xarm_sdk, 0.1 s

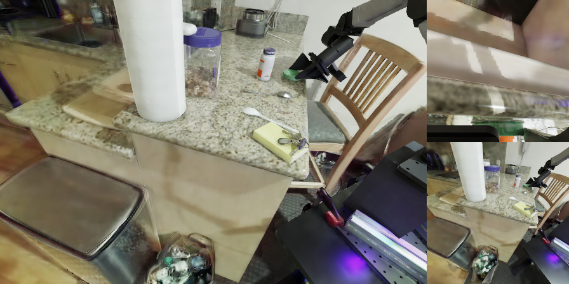R 492 -39 20, 25 58 -77, -91 41 1, 69. Camera -31 614 328, 64 -39 -67, -47 -88 6
arm.set_servo_cartesian([491.7, -39.4, 19.6, 179.5, 39.4, -114.3])
arm.set_gripper_position(791)

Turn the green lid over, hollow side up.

arm.set_servo_cartesian([495.5, -40.6, 45.8, 185.5, 38.5, -109.7])
arm.set_gripper_position(766)
